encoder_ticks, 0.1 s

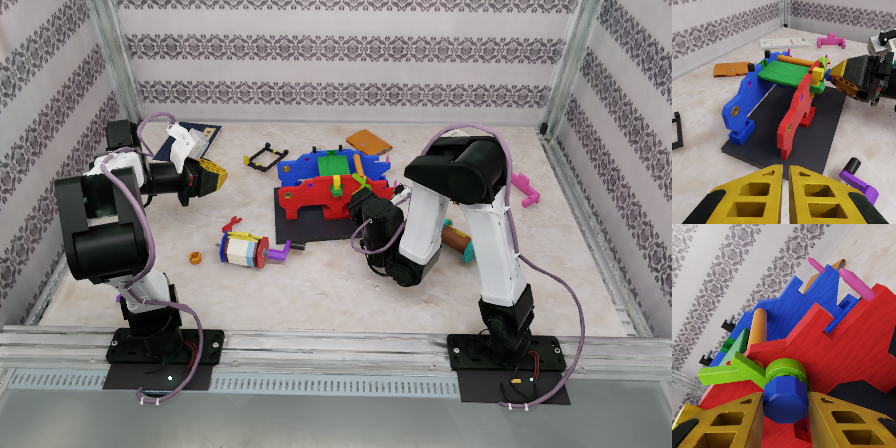R joints 55 113 26 79 47 60, 321 -60 91, 99 14 -9, 1 -59 -81, 22. L joints 17 64 38 -27 70 52, 267 225 188, 49 -82 -29, -86 -51 0, 0. Camera -534 -14 820, 73 2 -69, 2 -100 0
2673,3333,2345,2948,2578,2730,22,2244,2776,2480,1739,2840,2639,0

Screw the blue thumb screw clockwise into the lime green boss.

2669,3337,2346,2957,2575,2933,0,2244,2776,2480,1739,2840,2639,0
